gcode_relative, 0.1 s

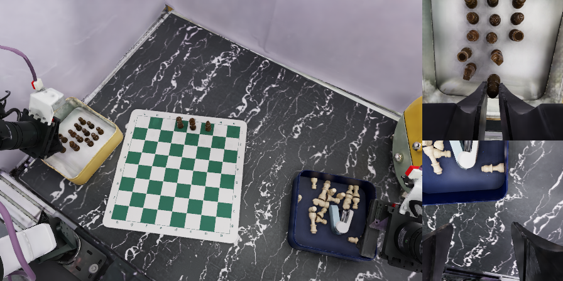R 355 -253 157, 31 10 -95, 31 -95 0, 69. L 178 480 78, 54 3 -84, 8 -100 1, 14. Camera 143 -8 768, 33 22 -92, 54 -84 -1

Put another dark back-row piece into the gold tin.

T1 G91 G1 X0.0 Y0.0 Z0.0 A0.0 B0.0 C0.0 S69.9
T2 G91 G1 X-1.4 Y-1.7 Z-6.3 A-0.5 B0.4 C-0.1 S0.0
